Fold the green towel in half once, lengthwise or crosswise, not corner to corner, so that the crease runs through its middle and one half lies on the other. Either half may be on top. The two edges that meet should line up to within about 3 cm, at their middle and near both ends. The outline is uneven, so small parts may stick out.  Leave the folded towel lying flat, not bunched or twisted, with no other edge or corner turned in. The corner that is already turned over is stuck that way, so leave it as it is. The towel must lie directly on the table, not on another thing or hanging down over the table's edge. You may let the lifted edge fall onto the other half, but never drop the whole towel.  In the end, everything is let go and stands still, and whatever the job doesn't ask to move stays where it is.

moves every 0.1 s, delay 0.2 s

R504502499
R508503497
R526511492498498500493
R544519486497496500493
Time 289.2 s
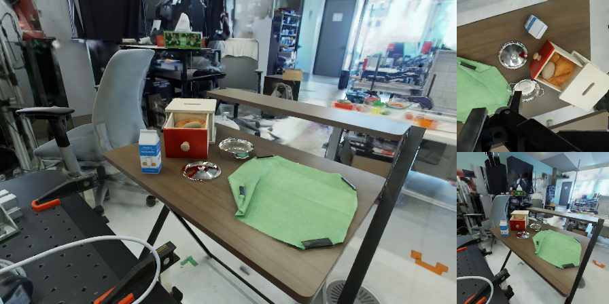C524 R461491373507596528444481580087e391398260

R565528480495494500487
R580534479494493500492
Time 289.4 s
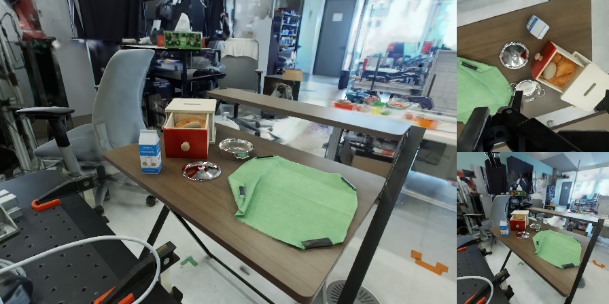C524 R464493371506596527443481580081e392398261

R588537480494492499486
R591540483493491499492
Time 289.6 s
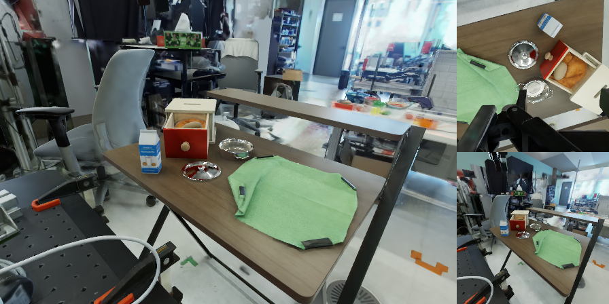C524 R473497366505597525441483579073e396398264

R591542484493491499487
R590543485493491499492
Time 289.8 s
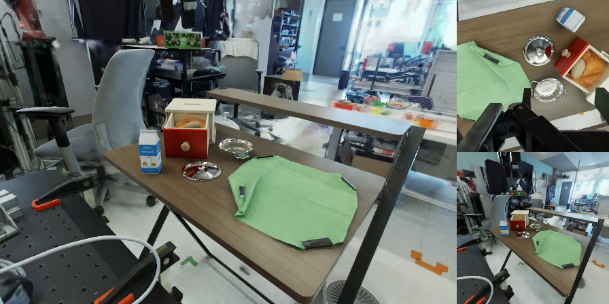C524 R488505361503598521437485576064e405398271

R590546485493491499486
R590547484493491499492
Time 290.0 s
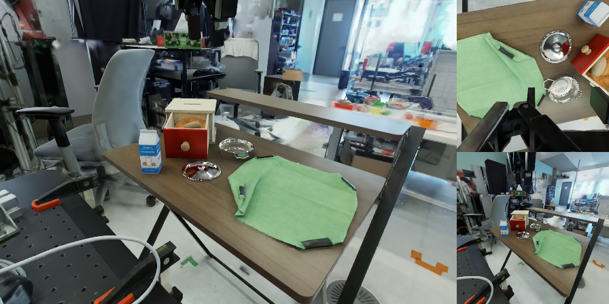C524 R497510359502598519435487575057e411400275

R589550484492490499487
R588552484492490499492
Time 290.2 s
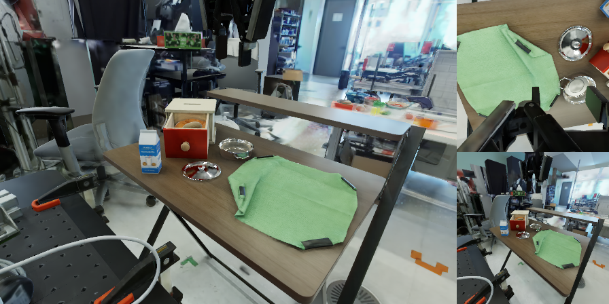C524 R512518354501599515432490572047e422403282

R585556484492490500494
R583558484492491500500
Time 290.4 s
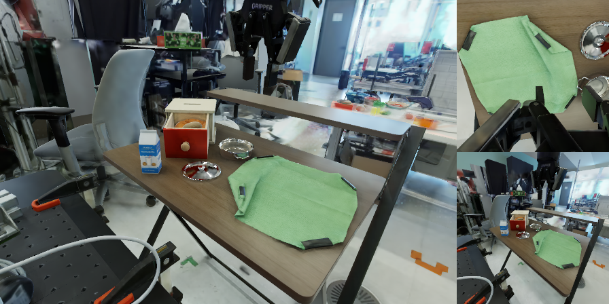C524 R520524352501599513429492570041e428407286

R580562484492491500500
R577565485492491500500
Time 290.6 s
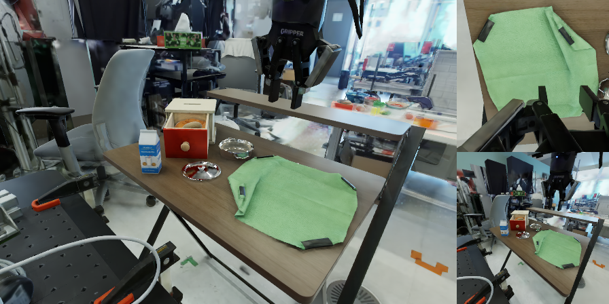C524 R533535348501600509426495567040e439414292

R571569487493490501500
R566571488493491501500
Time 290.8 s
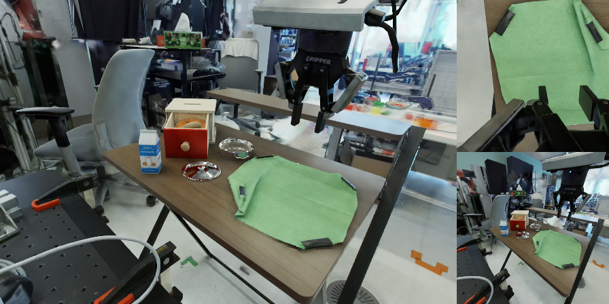C524 R541542346501600506424497565040e446420294

R556568491494493500500
R547564494496495500500
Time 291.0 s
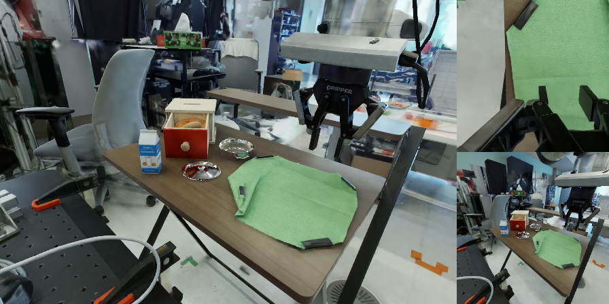C524 R549553343500600503421498562040e453429297

R536551498498497500500
R529539500
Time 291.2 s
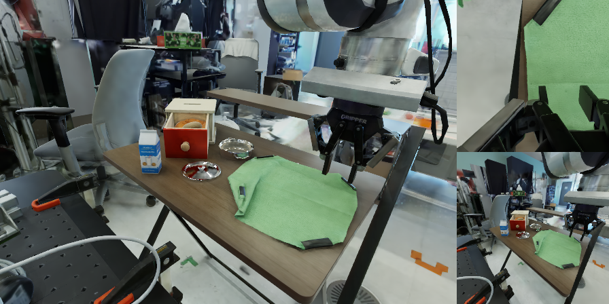C524 R555565341499600501420499560040e461440300

R522522502
R518510503
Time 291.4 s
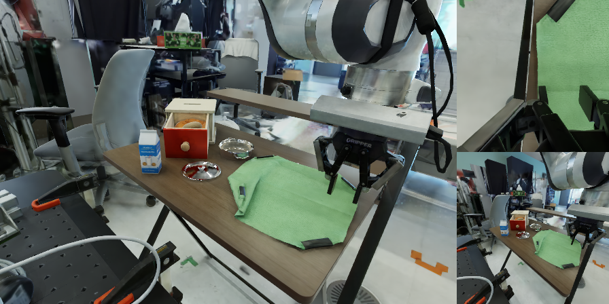C524 R558571341499600500420499560040e463445300

R514502504
R511498503
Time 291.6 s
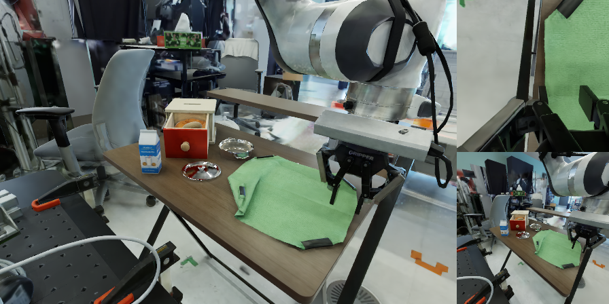C524 R559574341499600500420499560040e464448301

R509498502
R508498502
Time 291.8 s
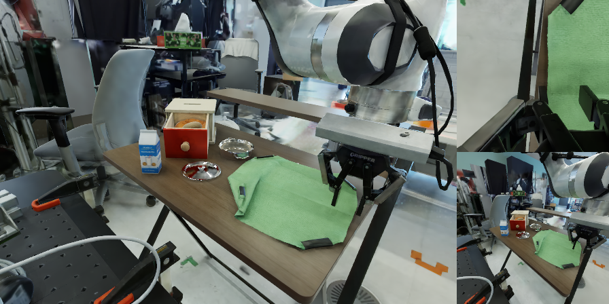C524 R560574341500600500420500559040e465449301

R506499501
R504501500
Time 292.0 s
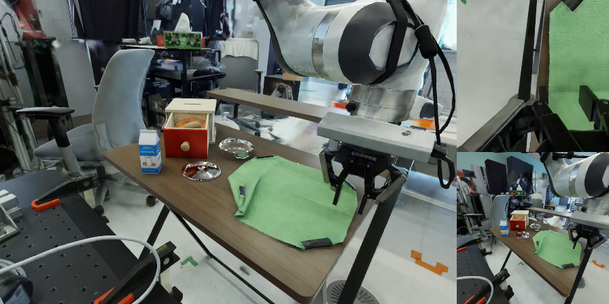C524 R561573341500600500419500559040e465449301

R502501500
hold
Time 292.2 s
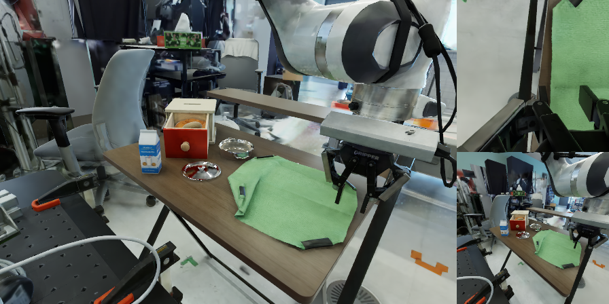C524 R562573341500600501419500559040e465450301

hold
hold
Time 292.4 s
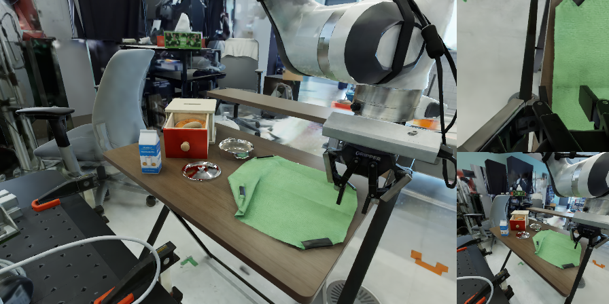C524 R562574341500600500419500559040e466450300

hold
hold
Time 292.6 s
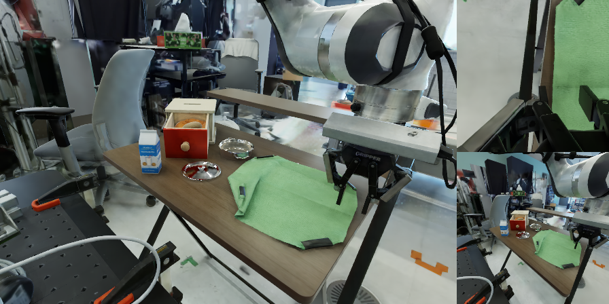C524 R562574342500600500419500558040e466451300

hold
R499502499
R499505498
R498508498499501500500
R499510497
R499511498
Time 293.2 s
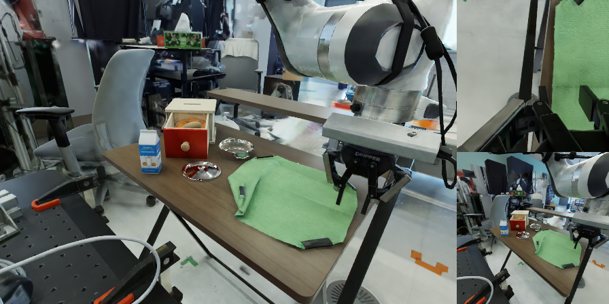C524 R562574341499600500419499558040e466451300

R501511499
R502509499
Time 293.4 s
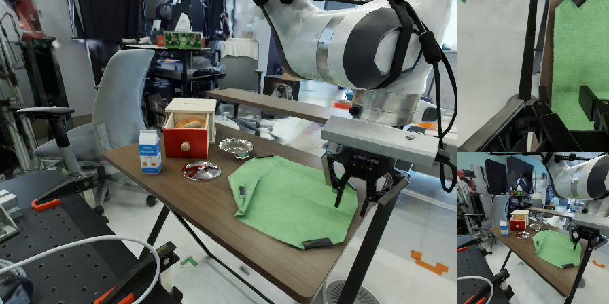C524 R561576341499600500419499558040e466451301

R504509500
R504509500
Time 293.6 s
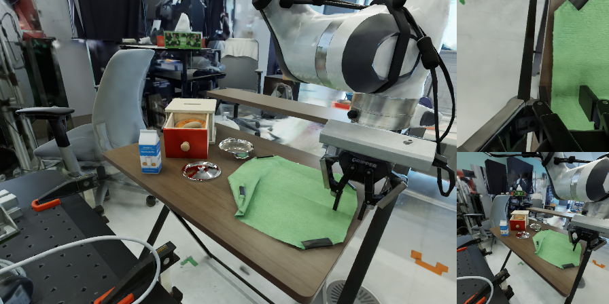C524 R561577341498600499419499558040e466452301

R505508501
R505509501
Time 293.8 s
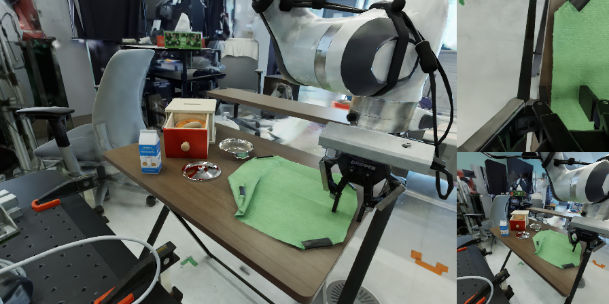C524 R560578341498600499419499558040e466453301

R505510501
R506509501500501497500
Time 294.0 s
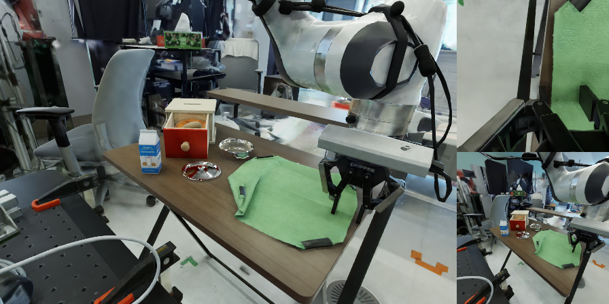C524 R560579341498600499419499558040e467454301

R500500500500500500500
hold
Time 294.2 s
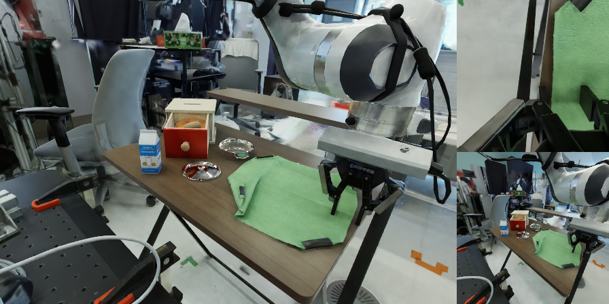C524 R560580341498600499419499558040e467454301

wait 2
R500501500500500500460
R500501500500500500460
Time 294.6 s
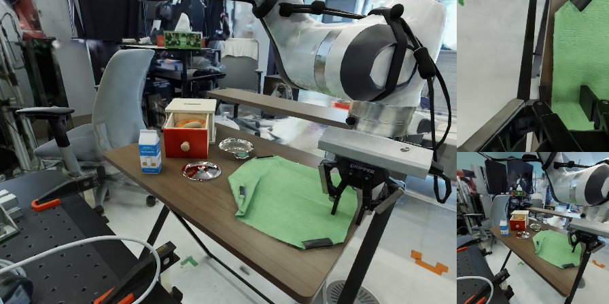C524 R560580341498600499419499558040e467454301

R501492499501500500464
R500484498501500499474
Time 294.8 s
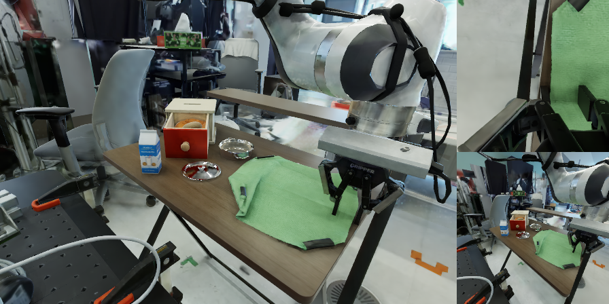C524 R561579341498600499419499558022e467454301

R497467500502500499483
R494451502503499498491
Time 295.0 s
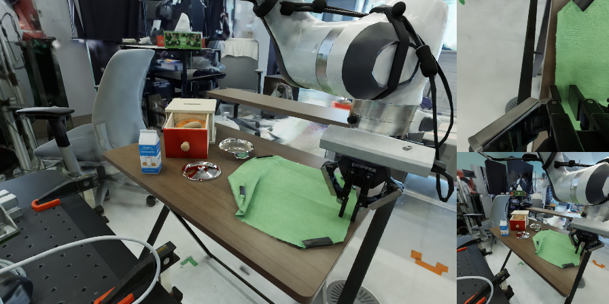C524 R562579341498600499419499558009e467454301

R484438506504498498491
R473431508504497498491
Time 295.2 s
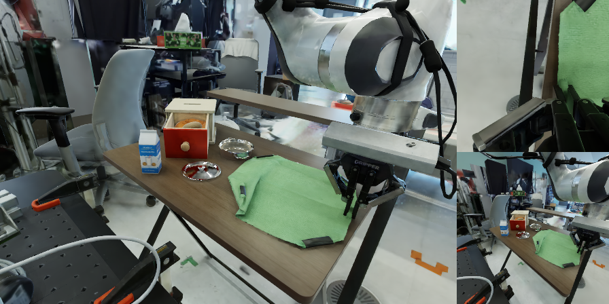C524 R563575341500600500419500558009e466451300

R458436512504496499491
R448443515503496499491
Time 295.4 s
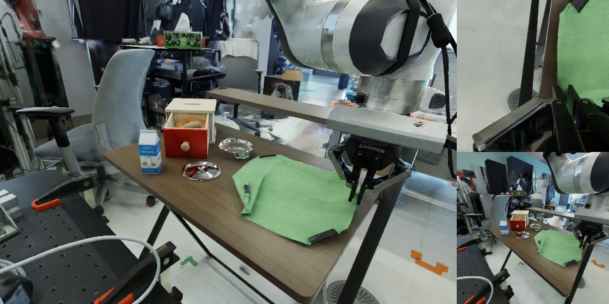C524 R562563344502600504418499557009e463444299

R450460511502496499491
R459475506501497499492
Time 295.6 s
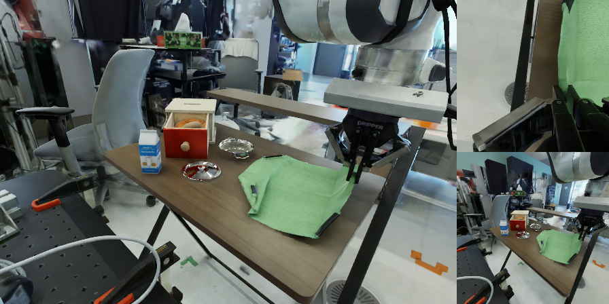C524 R559557347502600505417498556009e460438298

R470486501
R478492497
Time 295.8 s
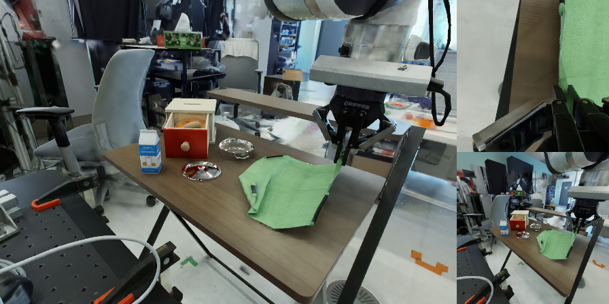C524 R552552350501600506416497554009e456432298

R483493497
R484493499
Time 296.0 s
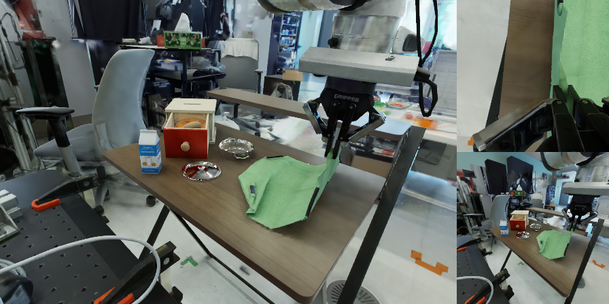C524 R550551350500600506415497553009e455431297

R485491501
R487492500
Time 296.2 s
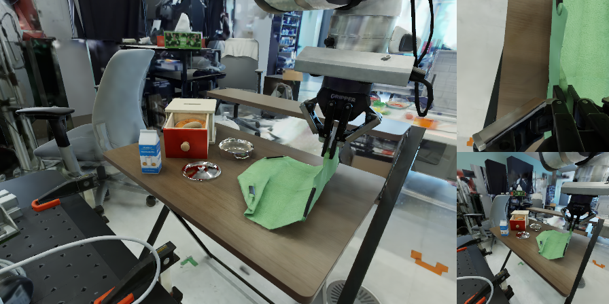C524 R549551350500600506415497553009e454430297

R489492499
R491493498
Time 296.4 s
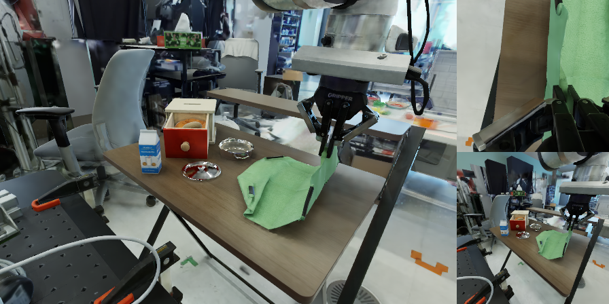C524 R548551351500600506415497552009e454429297

R492494497
R493495497
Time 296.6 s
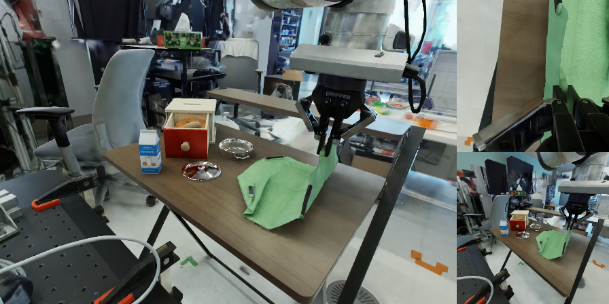C524 R547550351500600506415497552009e454429297

R493495497
R492496497
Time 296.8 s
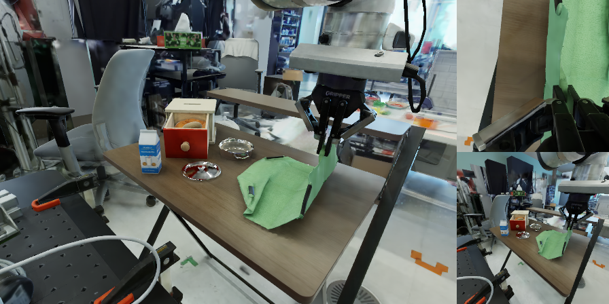C524 R547550351501600506415497552009e453428297

R493498496
R495500496
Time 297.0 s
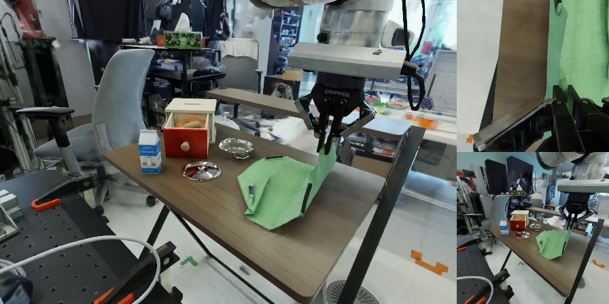C524 R547549351502600507415498553009e452427297

R499501496
R501502497
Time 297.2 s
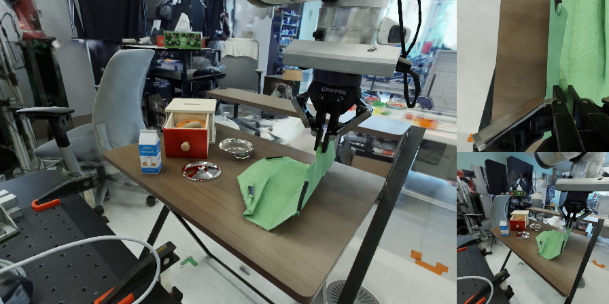C524 R545549351502600507415498553009e451426297

R502502499
R502501501
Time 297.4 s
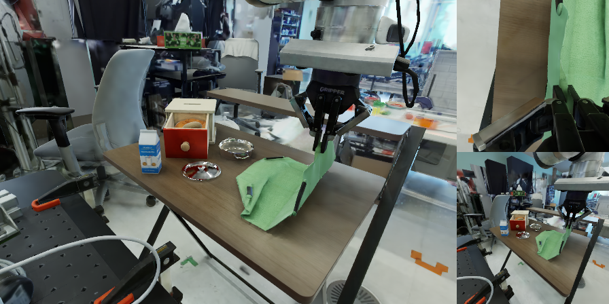C524 R545549350502600506416499554009e451426297

R502501502
R502501502
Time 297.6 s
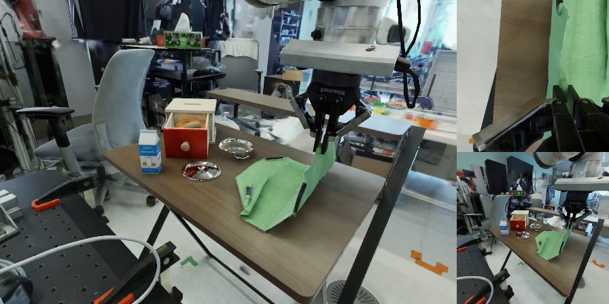C524 R545549350502600506416499554009e451426297

R502501502
R502501501
R502501501
R502501501
R502501501
R502501501
R502501501
R502501501
R502501501
R502501501
R502501501
R502501501
hold
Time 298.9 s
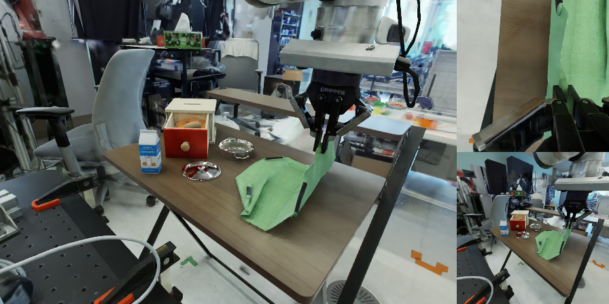C524 R545549350503600506416499554009e451426297

hold
hold
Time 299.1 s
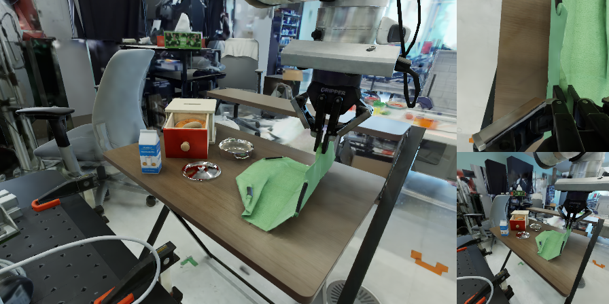C524 R546549350503600506416499554009e451426297

hold
hold
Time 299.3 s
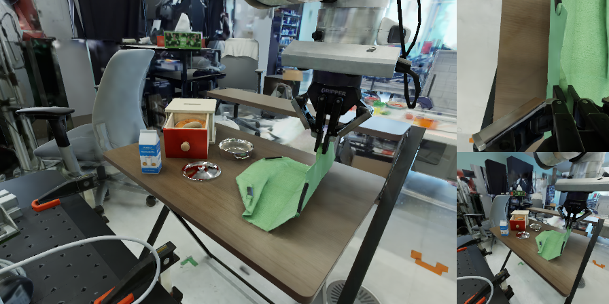C524 R546549350503600506416499554009e451426297

hold
R495497505501499499492
R492495510502499498492
R479494518502498497492
